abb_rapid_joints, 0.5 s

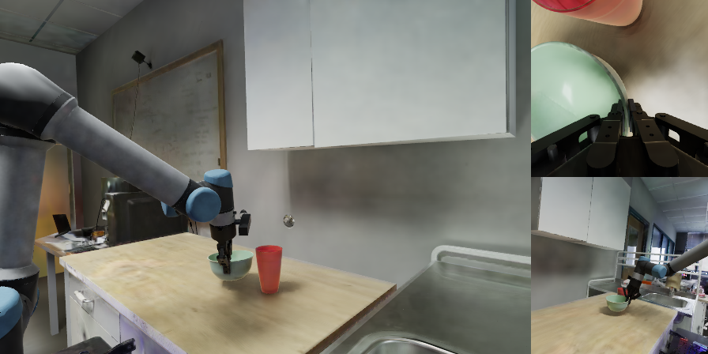R joints -199 -82 116 -134 -77 34, 553 9 81, 21 16 -96, -76 -59 -26, 5. Camera -48 -690 386, 75 66 -4, 66 -75 -2
MoveAbsJ [-199.0,-81.7,116.3,-133.5,-77.4,34.2], vmax, fine, tool0;
g_MoveTo 4.7;

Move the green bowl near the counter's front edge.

MoveAbsJ [-208.4,-88.7,123.7,-125.1,-73.8,2.2], vmax, fine, tool0;
g_MoveTo 0.0;
